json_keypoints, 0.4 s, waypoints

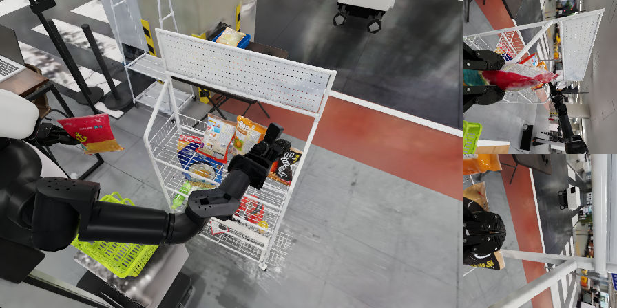R 716 -543 204, 86 -28 -43, -31 -95 0, 0. L 303 191 272, 53 -83 -18, -84 -53 -3, 16. Camera -28 -662 1043, 54 29 -79, 47 -88 0
{"right": {"points": [612.8, -509.0, 255.9, 718.8, -533.2, 204.2, 712.6, -552.2, 204.1]}, "left": {"points": [238.9, 290.1, 293.6, 287.5, 181.1, 271.8, 317.6, 200.1, 272.9]}}

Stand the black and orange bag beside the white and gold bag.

{"right": {"points": [560.4, -496.8, 252.7, 666.2, -519.7, 200.0, 660.2, -538.8, 200.0]}, "left": {"points": [238.9, 290.2, 293.6, 294.1, 185.3, 272.0, 311.0, 196.0, 272.7]}}
